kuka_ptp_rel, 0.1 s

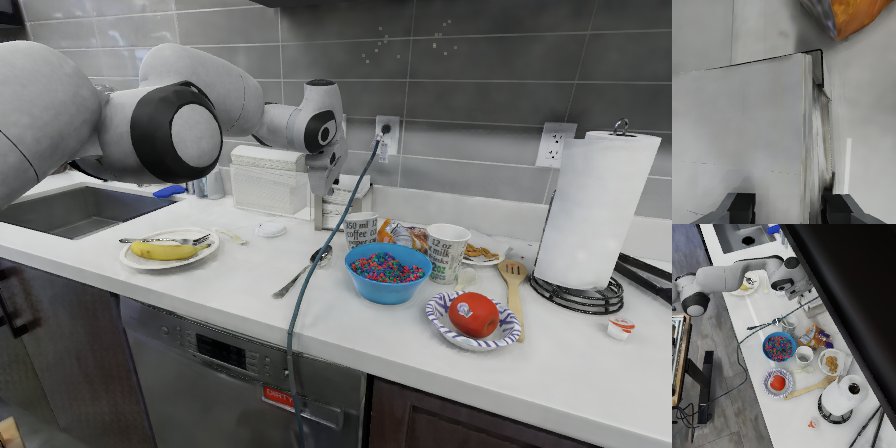R joints 17 64 -7 -43 10 127 125, 838 216 136, 32 13 -94, -88 -32 -35, 35. Camera 137 -371 400, 72 58 -38, 64 -77 1

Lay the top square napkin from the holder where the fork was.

PTP_REL {A1 0.02, A2 -0.05, A3 -0.03, A4 -0.11, A5 -0.01, A6 0.07, A7 0.01}
GRIP(36.4)
